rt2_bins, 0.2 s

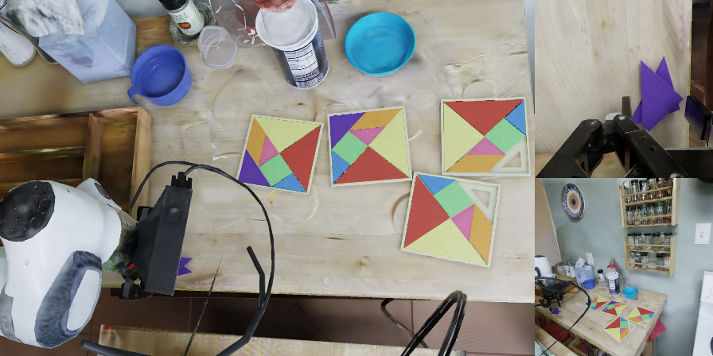R 253 172 33, -1 -1 -100, -100 9 1, 53. Camera 144 -205 856, 28 24 -93, 7 -97 -23

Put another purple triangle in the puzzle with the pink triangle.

0 126 131 128 128 128 130 100
